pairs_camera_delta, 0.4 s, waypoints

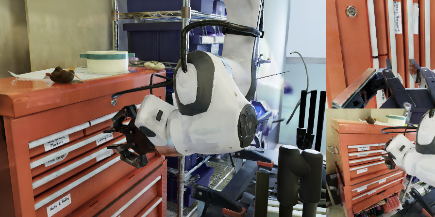R -120 70 699, -75 13 65, 21 98 5, 30. Camera 418, 0 -97 -22

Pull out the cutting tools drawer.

position x=-40 y=+8 z=+5 rotation rx=+0.0 ry=+0.0 rz=+0.1 grip=-1
